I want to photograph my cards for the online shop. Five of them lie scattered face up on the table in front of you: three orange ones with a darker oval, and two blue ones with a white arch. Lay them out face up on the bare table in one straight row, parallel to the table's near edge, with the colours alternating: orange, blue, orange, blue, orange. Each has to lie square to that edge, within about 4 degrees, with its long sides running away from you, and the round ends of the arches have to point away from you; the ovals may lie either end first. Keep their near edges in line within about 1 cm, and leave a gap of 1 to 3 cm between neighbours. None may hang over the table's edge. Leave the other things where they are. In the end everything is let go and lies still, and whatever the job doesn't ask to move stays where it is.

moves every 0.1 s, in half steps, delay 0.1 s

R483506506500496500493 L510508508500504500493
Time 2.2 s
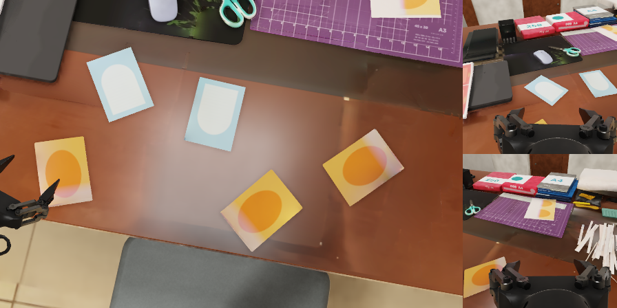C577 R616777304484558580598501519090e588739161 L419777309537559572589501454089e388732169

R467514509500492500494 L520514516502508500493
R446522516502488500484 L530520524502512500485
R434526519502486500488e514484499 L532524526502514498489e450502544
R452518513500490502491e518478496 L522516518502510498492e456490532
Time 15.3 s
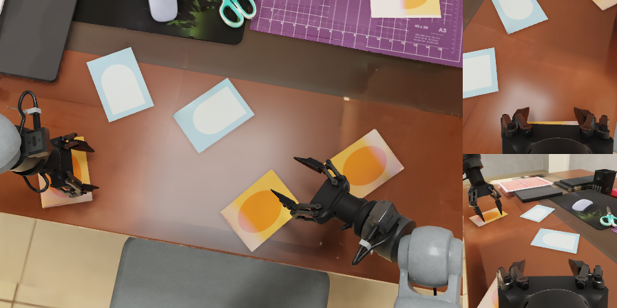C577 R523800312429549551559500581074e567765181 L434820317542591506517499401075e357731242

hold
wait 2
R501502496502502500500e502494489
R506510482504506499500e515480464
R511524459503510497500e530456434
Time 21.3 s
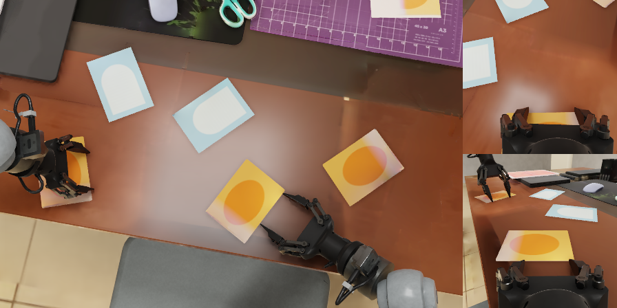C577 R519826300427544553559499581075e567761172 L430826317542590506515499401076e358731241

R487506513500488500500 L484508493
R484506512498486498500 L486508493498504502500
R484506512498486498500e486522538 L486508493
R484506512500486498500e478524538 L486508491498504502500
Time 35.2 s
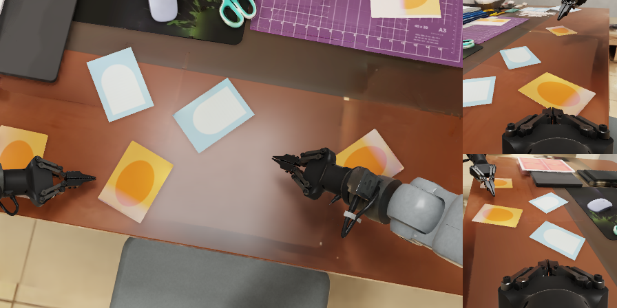C577 R511805320428558539539487591004e612689254 L434819312585550514517499401004e357732230

R342522480493490516500e424544603
R353518473493492514500e427544586
R368514470492494512500e432540570
R385508472492494512500e439536557
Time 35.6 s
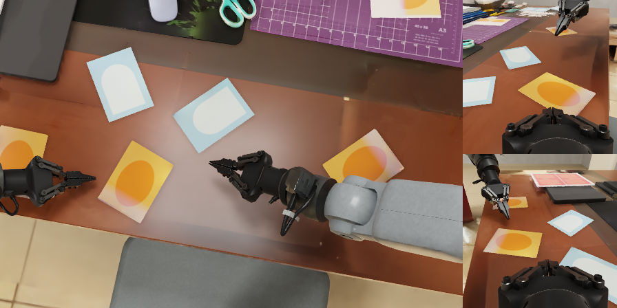C577 R487807318422553534537494593004e601695270 L434819312585550514517499401004e357732230

R408508475494496510500e448530542
R435506482497498507500e461524529
R460504484e475514518
R482504492e490506508
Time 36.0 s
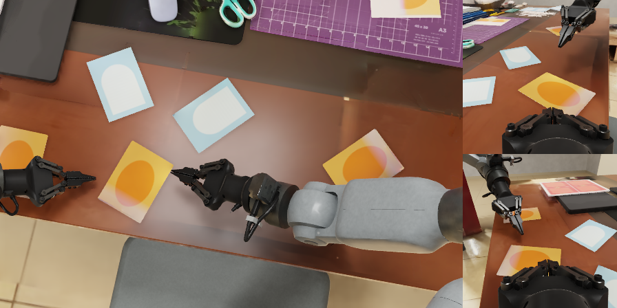C577 R470808313418549531535500594004e592700277 L434819312585550514517499401004e357732230

R493502497
hold
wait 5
R500518500 L502506500
R500534500 L504512501502500498500
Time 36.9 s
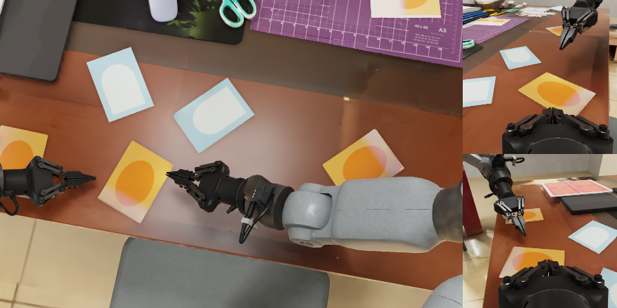C577 R469809313418548531535500594004e590703278 L435819312586550514517499401004e357732230

R500550498 L504516499
R499554496 L502516498
R501550496 L500510498
R501540494 L500510498
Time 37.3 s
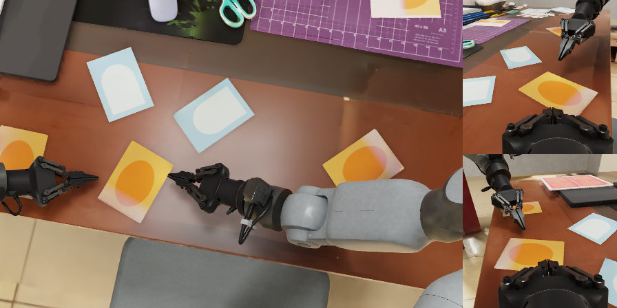C577 R469818314418548531536499593004e588708279 L435821313586549515517499401004e359734230

R501532494 L502512498502500500500
R501528494 L502512498
R501518496 L500510498
R501516496 L500512500
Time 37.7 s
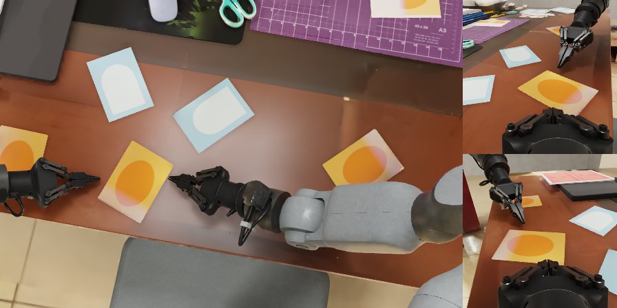C577 R469823314418548531536499593004e586712279 L436822312586548515517500401004e359735230

R501514496 L500514498
R501514496e504516491 L499514496
R501512496e506516490 L498514498
R502510500 L500514498
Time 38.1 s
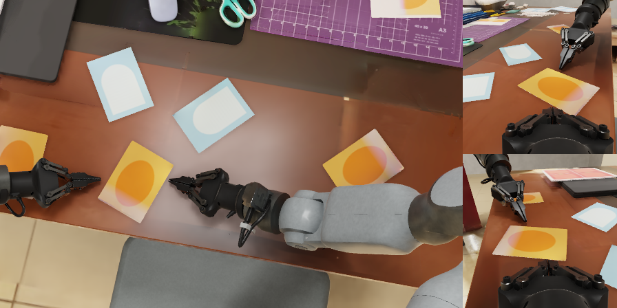C577 R469825313418548531535500594004e586714279 L436824313586548515517500402004e360737230

R504512499 L499514496
R502508500 L499512496
R504508499 L498508498
R503508497 L497508497
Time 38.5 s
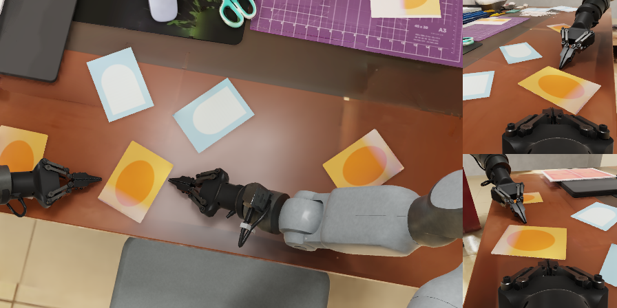C577 R469826314418548531535500594003e586715278 L436826313586548515517500401003e361738230

R503508497 L497508495
R503508497 L497508495
R503508497 L497508495
R505508497 L497508495
R505508495 L497506495
R505506495 L497506495
R504506501 L498506490
R506504507498498498500 L498504484
R507504515 L498504474
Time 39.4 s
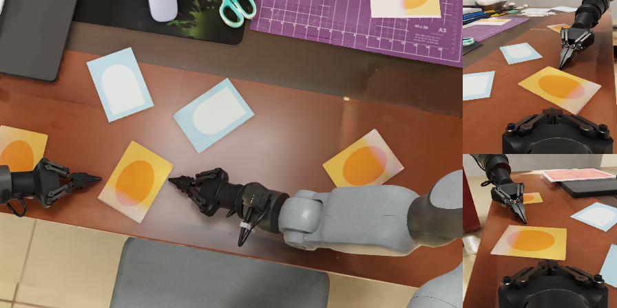C577 R469826314418548531535500594003e586715278 L436826313586548516517501402003e361738230

R507504523 L499504469
R505504530 L501504469
R501504531 L504504471
R498504529 L504504471
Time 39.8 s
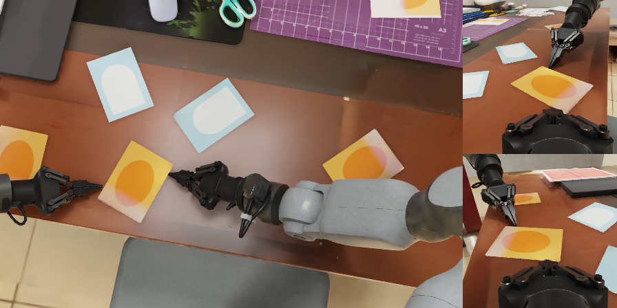C577 R468826317417548529534501594002e585715279 L436826309586548516518501402003e360736227

R495504526e496508499 L502504473
R495504522e496510499 L503504475
R496504517 L503504477
R497504513 L504504481
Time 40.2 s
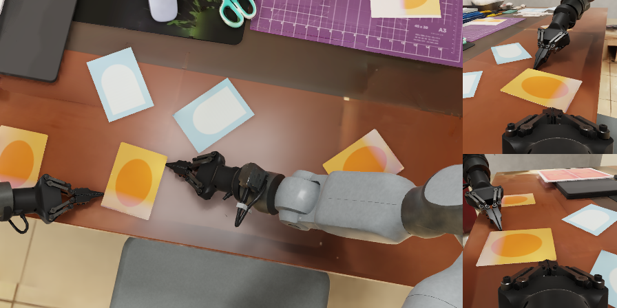C577 R467826322418548530534500594002e583716279 L437826305586548516518501402003e359734225

R496504511 L504504483
R499504504 L501504487
R502504502 L500504492
R506500499 L494500493
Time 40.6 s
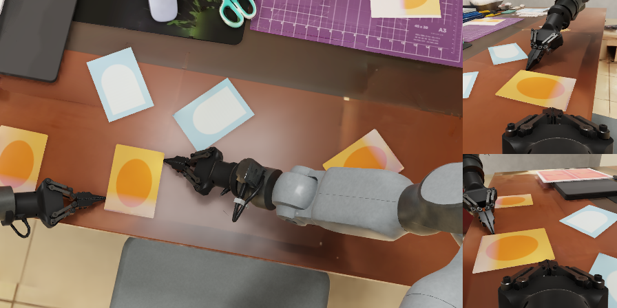C577 R466826324418548530534500594002e583716280 L438826303586548516518501402003e358733224

R510494498 L490494494
R512482497 L489482496
R510470498 L492470502
R506476501 L497476505
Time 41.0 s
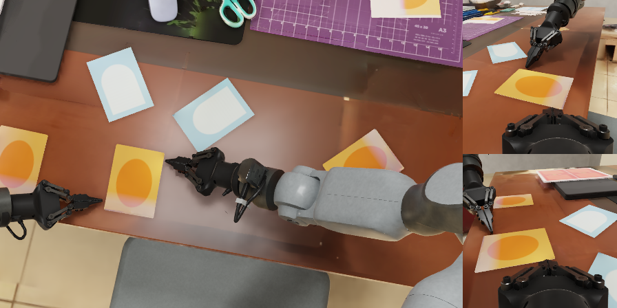C577 R467824323418549530534500594002e584715279 L437824302586549515517500402003e357731224

R504488501 L500488502
R504496499 L500496502
L501496504
L501496504
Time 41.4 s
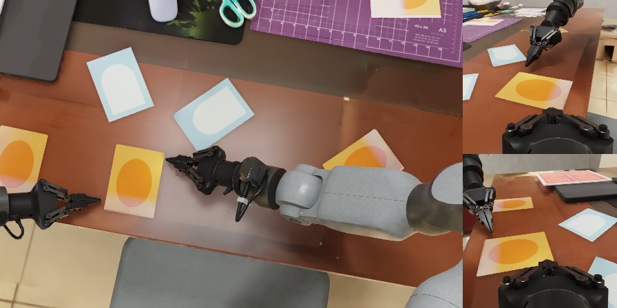C577 R468822323418549530534500594002e585713279 L436822302586549515517500401003e356730224

L501496504
L501496504
L500496502
hold
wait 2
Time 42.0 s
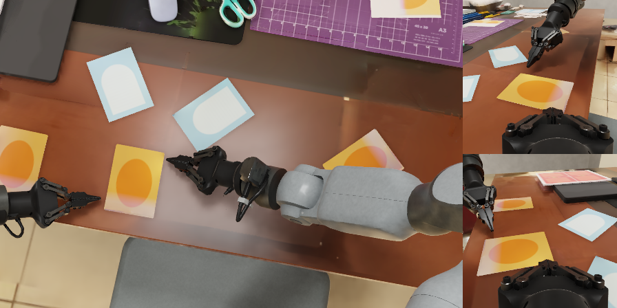C577 R468822323418549530534500594002e585713279 L436822303586549515517500401003e356729225

hold
Le490482521
Le478464542
Le477456552
L501502496e480454558
Le481448564
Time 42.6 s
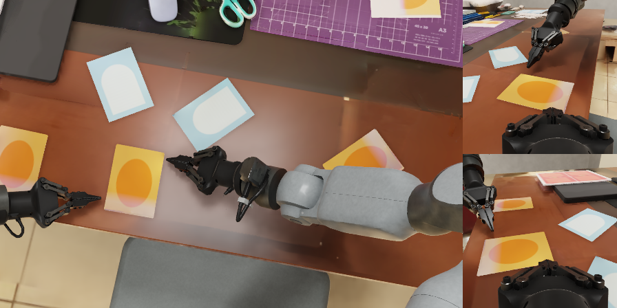C577 R468822323418549530534500594002e585713279 L437822303586548515517500401003e353724231

L494502499e483442571
L490502500e486440575
L485502499e491438578
L482502502e493436581
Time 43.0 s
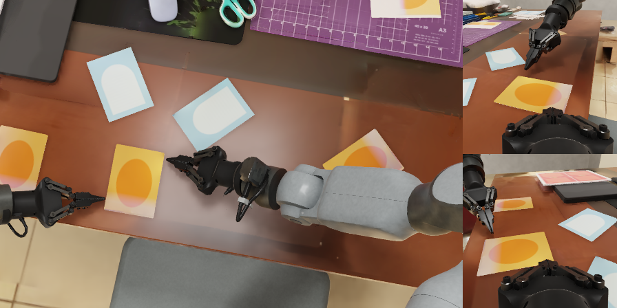C577 R468822323418549530534500594002e585713279 L439822302587548514515500401003e351717240

L482502502
L476502503e496450556
L476502503e495454552
L476500503
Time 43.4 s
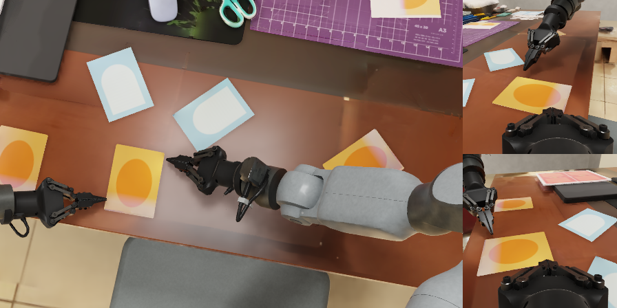C577 R468822323418549530534500594002e585713279 L440822302587547513514500401003e351714245

L472502504498494502500
L472502504498494502500e496466528
L474500504500494502500e496466528
L478506493
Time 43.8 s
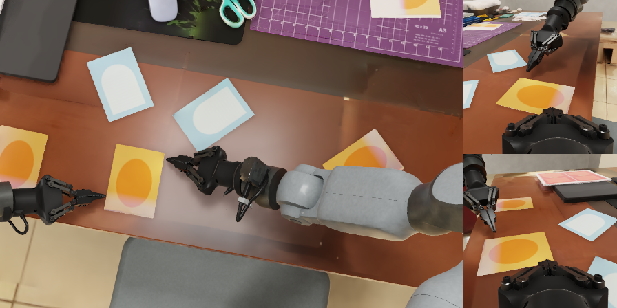C577 R468822323418549530534500594002e585713279 L438821304587547514516501401003e350712248

L488506490
L493502497
L494500499
hold
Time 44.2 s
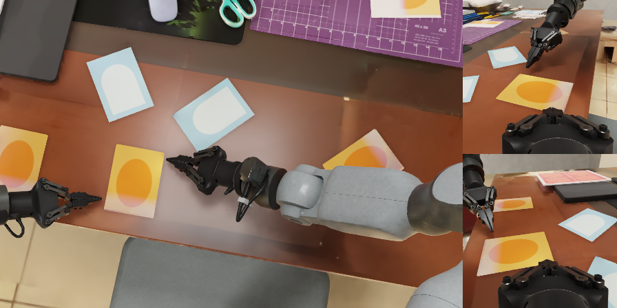C577 R468822323418549530534500594002e585713279 L437822303587548515517500401003e350710249

hold
hold
hold
R505496513499504496500 L514496507498496502500
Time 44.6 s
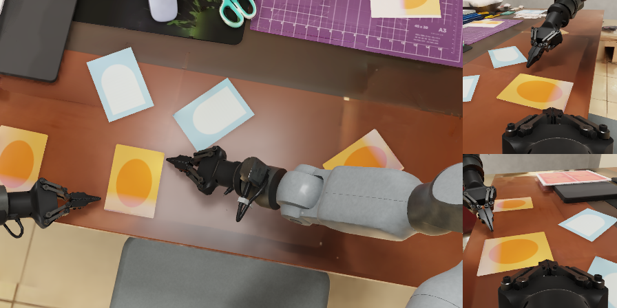C577 R468822323418549530534500594002e585712279 L436822303586548515517500401003e350710249

R511490524496506491500 L530490514499492504500
R516482537495510487500 L554482521499488506500
R517476549495512485500 L565480525498486509500
R516478552495512485500 L575478526498486509500
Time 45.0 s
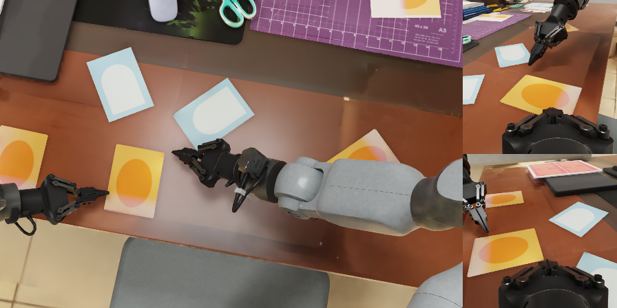C577 R472821329425558533541501591002e586708281 L444821307581554522526499403003e350709250

R516478552495512485500 L576480528498486509500
R510482545495510487500 L573480525499488504500
R510484547493510485500 L571484525499488504500
R513490550492512483500 L572492527495484507500
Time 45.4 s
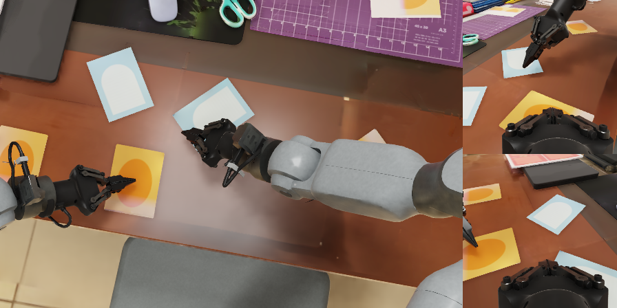C577 R476820337434567535548501588002e585702283 L455819312576559528535500406003e351712251

R512486555495512485500 L571488525497486507500
R512492553493510485500 L571490525497488507500
R514496554491512486500 L572496529495486507500
R512496555493512485500 L570494528497486505500
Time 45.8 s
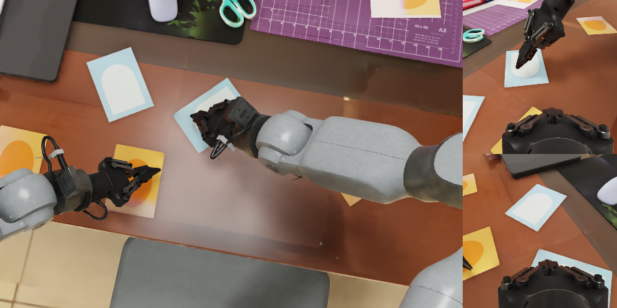C577 R481820346446576535556501583002e581698286 L468819317568565534545500411003e355721254

R512500553493510485500 L568498528497486505500
R512504553491510486500 L568506530495484507500
R511504549491510488500 L568504528495486507500
R508504545492510490500 L559506526497488505500
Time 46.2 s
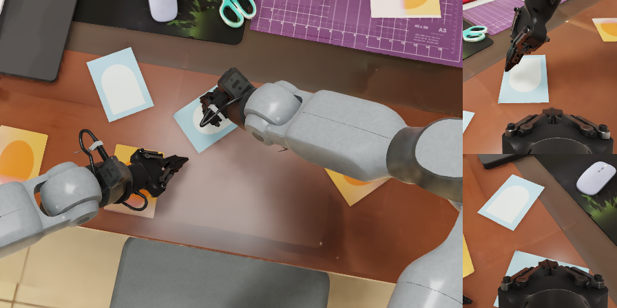C577 R485821355458584533563501578002e575696289 L481820322560570539555499416003e363734258

R507506541492510490500 L551508526497488505500
R504506538494508491500e472512510 L544510521497488505500
R497504521497504497500e483512506 L528502514498494502500e525512529
R497508515497504497500 L521504512498496502500e518500533
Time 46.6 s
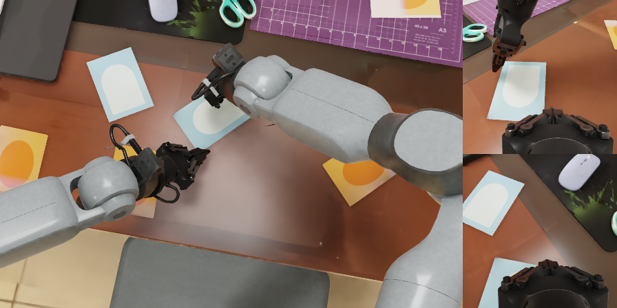C577 R488822362466589531568500573002e569697292 L490822326554573542561499421003e373743261

R502510516495504495500 L517508513499496504500
R502508518495504497500 L522510507497496503500
R499504513 L513506503
R497508505 L505508503e503488524
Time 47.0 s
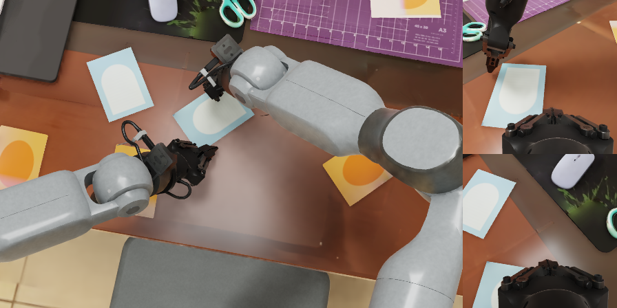C577 R490824366469590530570500571002e566698293 L494823328551575542564499423003e376744266

R494512499 L503510503e500482529
R493514497 L498514502
R496512499 L498512498
R496512499 L500512498
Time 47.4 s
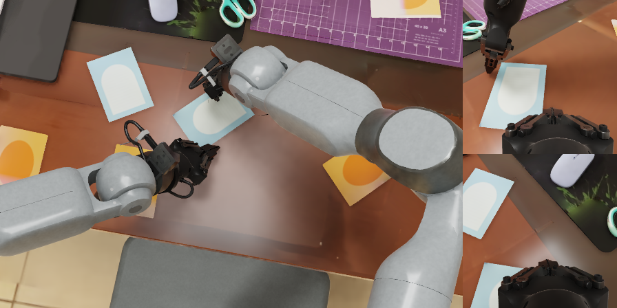C577 R489826366469590530570501571002e565699293 L494825329551575542564500423003e377743269

R498512500 L502512500e502490518
R498510498 L503512497e503486522
R498506498 L498508498
R497506497 L495506497
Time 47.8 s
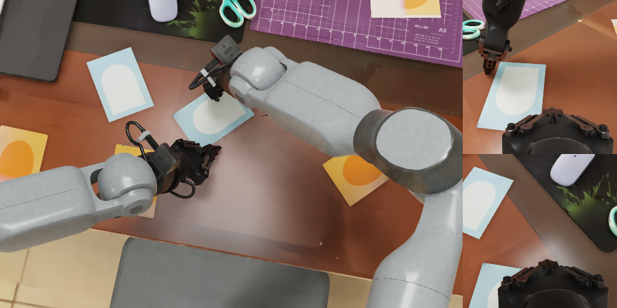C577 R489827366469590530570501571002e564700293 L495826329552574542564499423003e377742272

R497506497 L495506497
R497506497 L495506497
R499506496 L495506497
R499506496 L495506497
R499506494 L495506497
R499506494 L495506497
R505504495 L491504496502500498500
R509504494 L487504497505500495500
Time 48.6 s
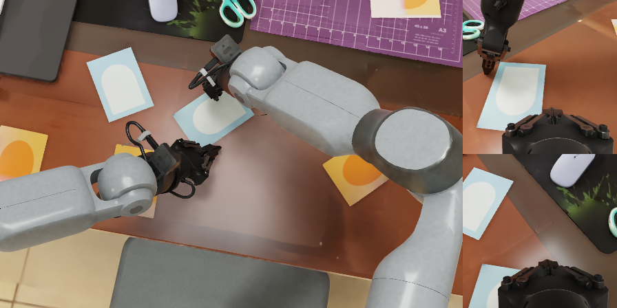C577 R489827366469590530570500571002e564700293 L495826329552574543564499423003e377741272

R515504493 L483504496507500492500
R521504493 L482504494508500490500
R527504494 L478504495510500488500
R529504494 L479504497512500487500
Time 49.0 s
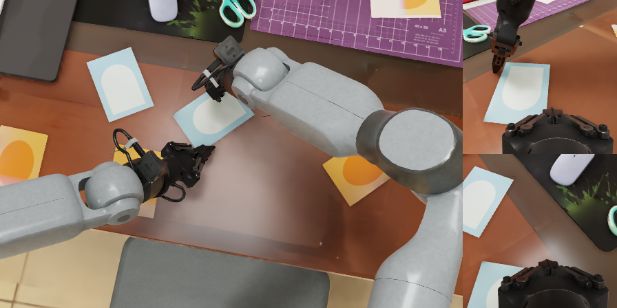C577 R491827366468590530570501572002e566700292 L491826329558566548564500423003e373739268

R531504493499498496500 L479504498512502487500
R533504493 L479504498509504486500
R533504493500496498500 L476504503509504486500
R533504491500494498500 L477504505512504487500
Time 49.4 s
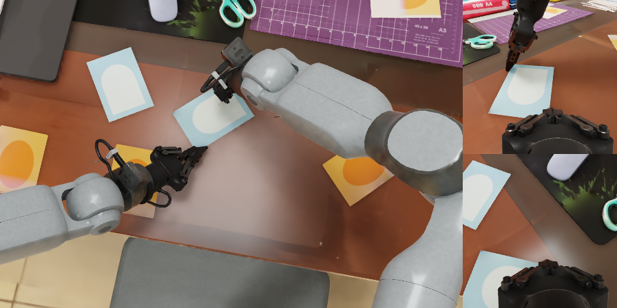C577 R494827365468590529569500573002e568699292 L488826329564557551563499422003e369737265

R535504490500494498500 L477504507510506490500
R534504488498494498500 L475504508507506492500
R535504484498494498500 L472504514503506497500
R537504482500494498500 L473504516
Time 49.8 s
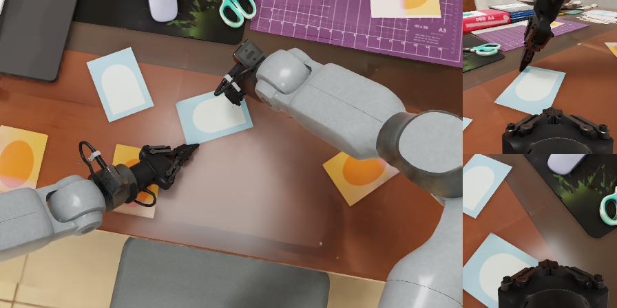C577 R499827363467590528565500576002e571697291 L484826331570549552559499420003e367735263

R534504478500494500500 L472504521500504502500
R530504477500494502500 L472504523500506502500
R524504480506494507500 L475504524
R521502483509496512500 L478504521500502502500
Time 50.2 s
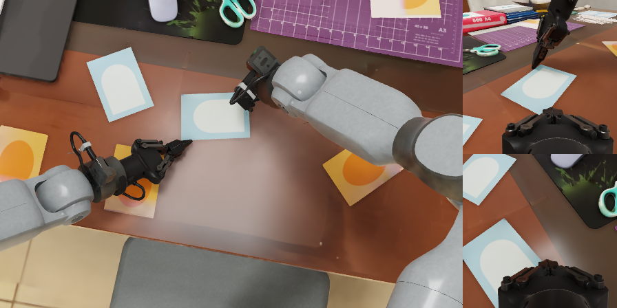C577 R503827360464589528561500579002e576696289 L480826333573548548556499417003e366733264

R518504482509498514500 L483504518
R518504482509498514500 L482504520500502502500
R516504480509496514500 L482504520
R516504480507496515500 L482504522500502502500
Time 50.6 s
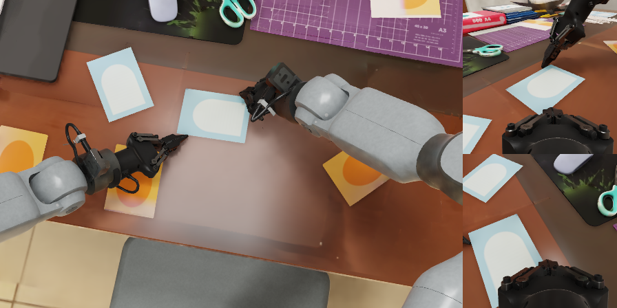C577 R505827358454582534559499581002e583697284 L478826336574548547554499416002e366733264

R514504479507496515500 L484504520500504502500
R514504480509498514500 L484504522
R512504479509498514500 L486504521500502502500
R512504479507496515500 L488504521
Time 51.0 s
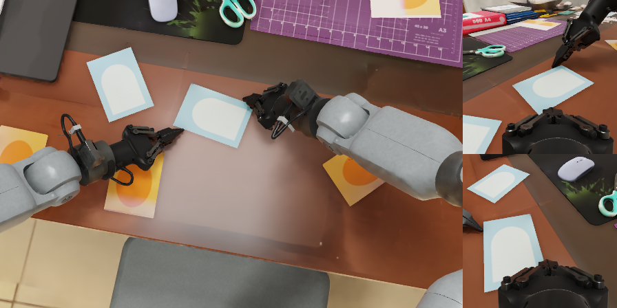C577 R507826355445574538556500583002e589700280 L476826339575548545551499414002e366732266

R512504479507496515500 L488504521500502500500
R513504483509498514500 L490504521
R513504483509498514500 L491504523500502502500
R511504483510496516500 L492504520500504502500
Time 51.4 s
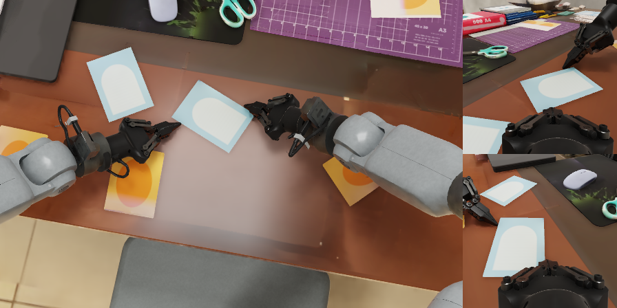C577 R507826351434563541553500585002e594705275 L475826342576548543549499413002e366732267

R511504485510496516500 L494504520500504502505
R512504487507498515500 L494504520500502502505
R507502486507498515500 L496504519500502502500
R507502486509498514500 L496504519500504500500
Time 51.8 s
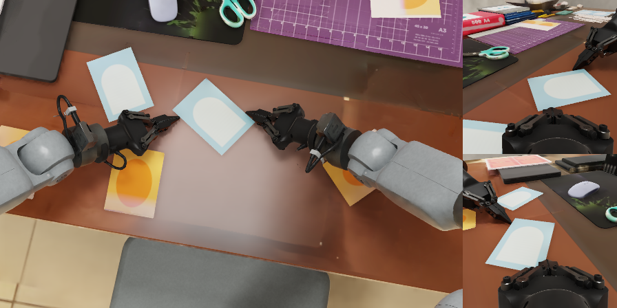C577 R507826348426552542550500587002e596710271 L474826345577549541547499412002e368732269

R506504482504496509500 L499504525500504500500
R503504479500494502500 L498504529500504502500
R501502477500494500500 L500504529500506502500
R498502472500494500500e513506485 L502504526
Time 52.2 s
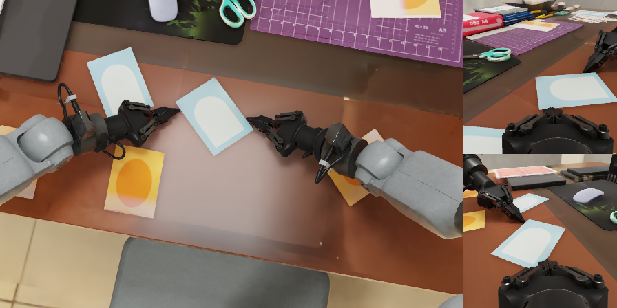C577 R507826345423548541547500588002e597713269 L474826349579548538544499410003e370733271

R496502472500494498500e513506483 L504504526500504502500
R494502475498494500500 L507504523500506502500
R490502475498494500500 L509504523500506500500
R491502477500494500500 L511504520
